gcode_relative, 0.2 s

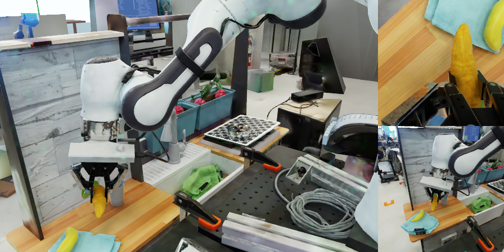R 594 180 92, 6 11 -99, 59 80 12, 26. Camera -7 520 554, 61 -69 -38, -75 -66 0

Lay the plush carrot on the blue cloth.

G91 G1 X-10.2 Y15.7 Z-2.4 A0.0 B-0.1 C-8.4 S0.2
